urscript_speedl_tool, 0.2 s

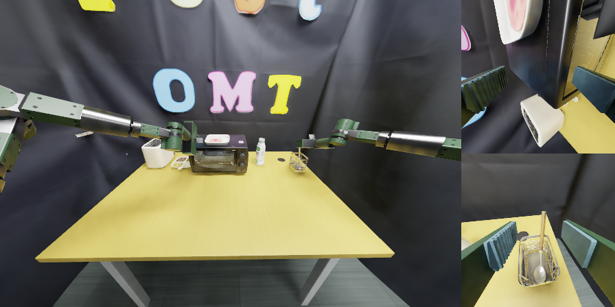R 453 308 736, 10 42 90, 99 0 -11, 58. L -198 281 690, 1 57 82, 0 82 -57, 86. Base. Camera 491, 0 44 90, 100 0 0

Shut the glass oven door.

speedl(in_tool([-0.015, 0.015, 0.070, -0.12, 0.01, 0.05]), a=5) # right
rq_move(88) # right
speedl(in_tool([-0.011, 0.012, -0.061, -0.01, -0.03, 0.01]), a=5) # left
rq_move(3) # left
set_base([0.000, 0.000, -0.01])
